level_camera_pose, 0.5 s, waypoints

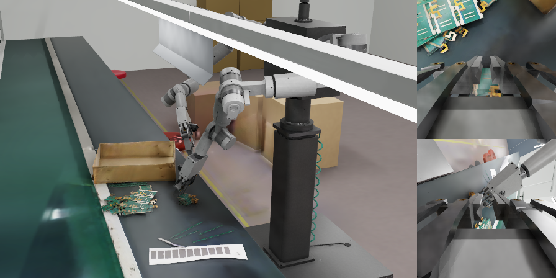R -79 735 1881, 16 51 -85, -25 -81 -53, 18. L -118 879 1781, -39 88 26, 56 0 83, 14. Camera 917, 0 34 94, 100 0 0
R480684720516551415475419447018 L471720695461588526556500583014

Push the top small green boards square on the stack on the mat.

R480684720516551415475419447020 L471720695461588526556500583016
